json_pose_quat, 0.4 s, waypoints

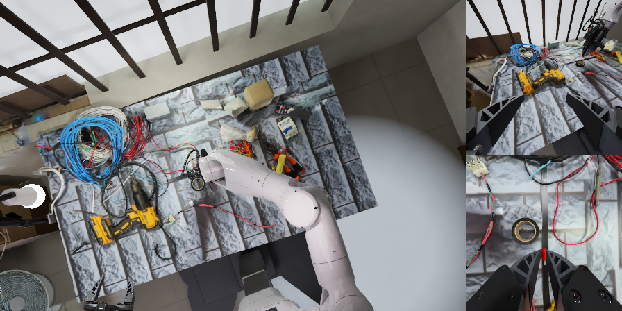R 494 20 54, 6 21 -97, 100 -8 4, 9. L 252 419 189, 74 -29 -61, -38 -92 -2, 90. Camera 401 -48 1464, 8 -3 -100, -35 -94 0
{"right": {"position": [0.494, 0.020, 0.054], "rotation": [0.059, -0.729, -0.675, -0.096], "gripper": 0.009}, "left": {"position": [0.252, 0.419, 0.189], "rotation": [0.078, 0.878, -0.178, 0.437], "gripper": 0.090}}

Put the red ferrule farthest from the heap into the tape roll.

{"right": {"position": [0.454, 0.052, 0.053], "rotation": [0.073, -0.716, -0.691, -0.070], "gripper": 0.005}}
